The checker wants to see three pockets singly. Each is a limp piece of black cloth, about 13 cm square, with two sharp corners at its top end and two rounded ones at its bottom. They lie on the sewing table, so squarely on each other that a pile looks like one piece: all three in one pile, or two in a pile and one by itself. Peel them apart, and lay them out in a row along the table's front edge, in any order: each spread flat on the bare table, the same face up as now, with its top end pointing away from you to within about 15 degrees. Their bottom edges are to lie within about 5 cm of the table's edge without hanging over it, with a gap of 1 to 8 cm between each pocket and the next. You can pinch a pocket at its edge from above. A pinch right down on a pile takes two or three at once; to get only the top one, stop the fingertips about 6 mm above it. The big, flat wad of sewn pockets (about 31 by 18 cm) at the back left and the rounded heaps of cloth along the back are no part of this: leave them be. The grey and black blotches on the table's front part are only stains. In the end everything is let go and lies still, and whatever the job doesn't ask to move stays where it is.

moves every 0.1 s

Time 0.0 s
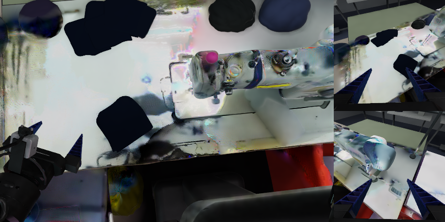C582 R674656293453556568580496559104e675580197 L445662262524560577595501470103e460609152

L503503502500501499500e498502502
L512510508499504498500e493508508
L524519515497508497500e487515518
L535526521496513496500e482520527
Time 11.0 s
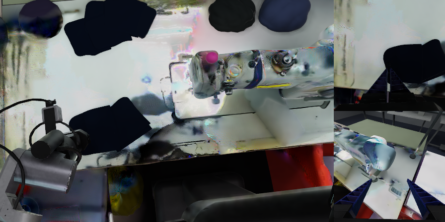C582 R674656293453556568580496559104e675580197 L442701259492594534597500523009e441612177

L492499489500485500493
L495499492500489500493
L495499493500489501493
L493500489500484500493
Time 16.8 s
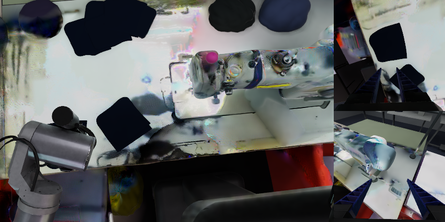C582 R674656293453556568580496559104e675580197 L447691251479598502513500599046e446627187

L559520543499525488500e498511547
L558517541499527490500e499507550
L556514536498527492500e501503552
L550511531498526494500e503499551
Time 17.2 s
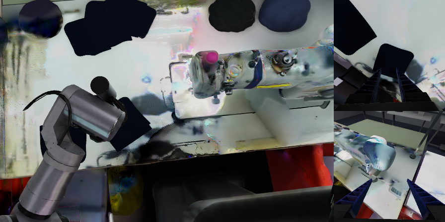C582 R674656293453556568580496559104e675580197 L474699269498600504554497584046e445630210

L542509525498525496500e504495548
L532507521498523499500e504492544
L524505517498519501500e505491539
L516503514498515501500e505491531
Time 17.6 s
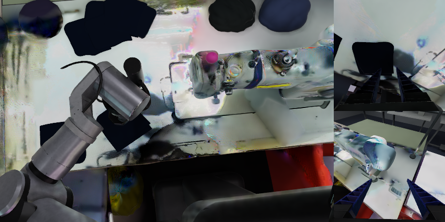C582 R674656293453556568580496559104e675580197 L486702276501600501575498566046e447628225

L509502510499511501500e504492522
L504501506500506502500e502494513
L501501502e501497506
hold
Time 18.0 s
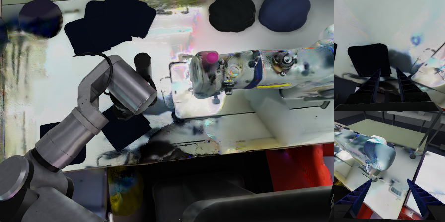C582 R674656293453556568580496559104e675580197 L489702279500600500582500557046e447625231

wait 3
L500501501
L499502501
L499503501500499500500
L499503500
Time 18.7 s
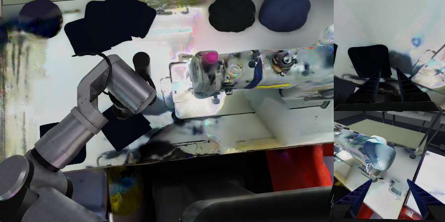C582 R674656293453556568580496559104e675580197 L488703279499600500582500558046e447625231

L499504499500498499500
L499504499e497496501
L499504499e498495502
L499503500500499501500
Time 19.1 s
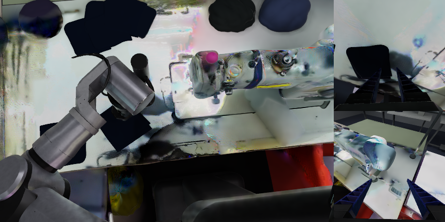C582 R674656293453556568580496559104e675580197 L488704279500600500581499559046e447624231

L499503500
L499503500500498500500
L499504500
L500503499
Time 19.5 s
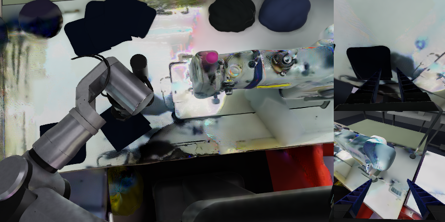C582 R674656293453556568580496559104e675580197 L487705279500600500579500561046e447624231

L501503500
L501504500
L501504499
L501504499
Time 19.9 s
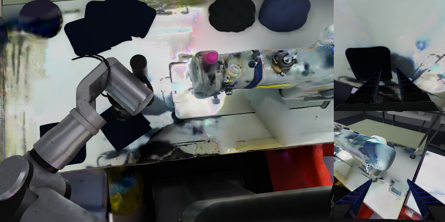C582 R674656293453556568580496559104e675580197 L487707279500600500579500561046e447625231

L501504499
L501505499
L501505499
L501504499
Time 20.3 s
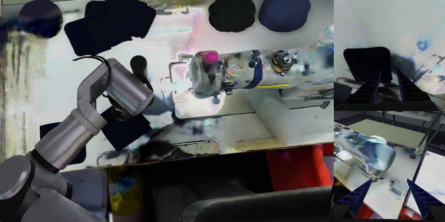C582 R674656293453556568580496559104e675580197 L487708279500600500579500561046e447625231

L501504499
L501505499
L501505499
L500500500
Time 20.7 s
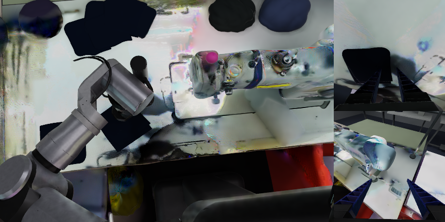C582 R674656293453556568580496559104e675580197 L487709279500600500579500561046e448626231

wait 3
L500496500
L500492500
L500494501
L500498501
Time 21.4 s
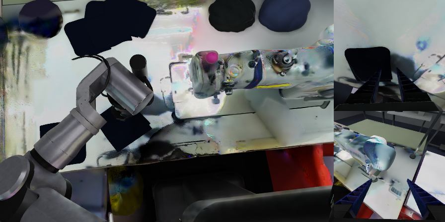C582 R674656293453556568580496559104e675580197 L487707279500600500579500561046e447625231

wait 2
L500500500
hold
L500500500500500500460
L500500500500500500460
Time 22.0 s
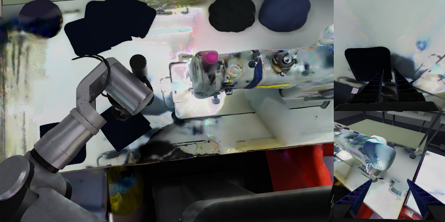C582 R674656293453556568580496559104e675580197 L487707279500600500579500561022e447625231

L500500500500500500469
L500500500500500500489
L500500500500500500493
L500500500500500500493
L500500500500500500493
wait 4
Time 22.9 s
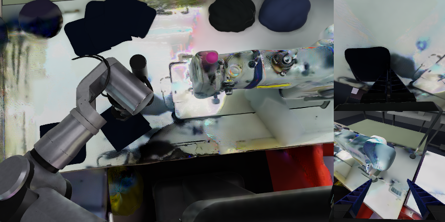C582 R674656293453556568580496559104e675580197 L487707279500600500579500561008e447625231

L500489500
L500478500
L501484502
L501496501
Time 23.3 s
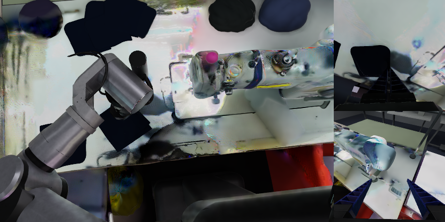C582 R674656293453556568580496559104e675580197 L487701279500600500579500561008e446623231

hold
hold
L506501501500492500493
L512501503500485500493
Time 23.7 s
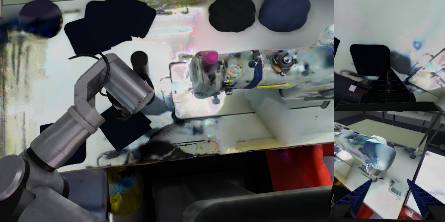C582 R674656293453556568580496559104e675580197 L488702279500600500574500568008e447624232

L510500502500490500493
L509499503500489500493
L512500504500483500493
L514500504500482499493e505501507
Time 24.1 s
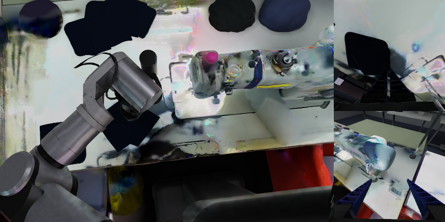C582 R674656293453556568580496559104e675580197 L493702280500600500557500582008e450627233

L512500503500482500493e503499507
L509500502500482501493
L510501501500482500493
L510500501501482499493
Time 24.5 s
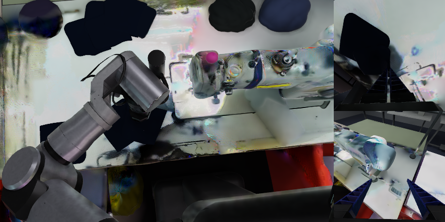C582 R674656293453556568580496559104e675580197 L497701282500600500531500595008e451628235

L509500499500482500493
L509500498500482500493e501499503
L508501499500482499493e499497503
L505500499500483500493
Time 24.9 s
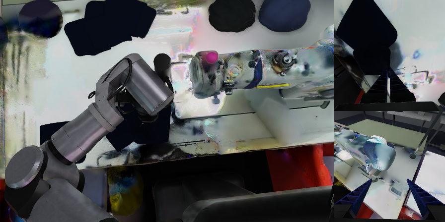C582 R674656293453556568580496559104e675580197 L500701281500600500503500600008e452629235

L506500497500482500493
L507501496500482500493
L505501496500482500493e499500499
L505500495500482499493e497497500
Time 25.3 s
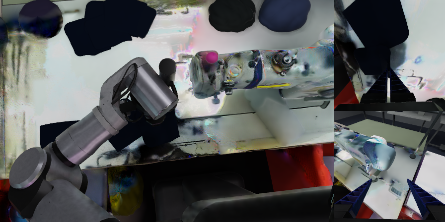C582 R674656293453556568580496559104e675580197 L502702280500600500475500597008e453630234

L503500495500483500493
L504503494500482500493
L504505493500482500493
L503505492500482500493e499501496
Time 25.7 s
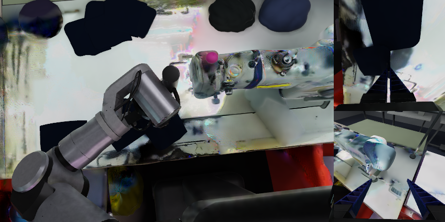C582 R674656293453556568580496559104e675580197 L503703278499600500449500586008e453632232

L503505492500482500493e497499496
L502504492500482500493
L503504491500482499493
L503504490500482499493
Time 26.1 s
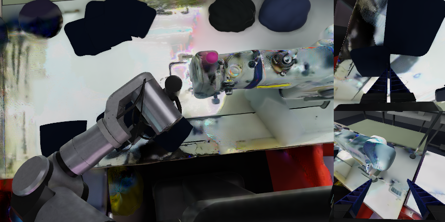C582 R674656293453556568580496559104e675580197 L504704274500600500427500568008e453633230

L503504490500482500493
L503504489500482500493e498500496
L503503489500482499493e497498497
L501502494500491500493
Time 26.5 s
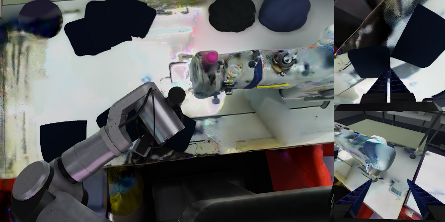C582 R674656293453556568580496559104e675580197 L505706271500600500412500547008e453634227

L501502494500492500493
L502502493499487500493
L502502493499489500493e499499499
L502501494500490500493e496496501
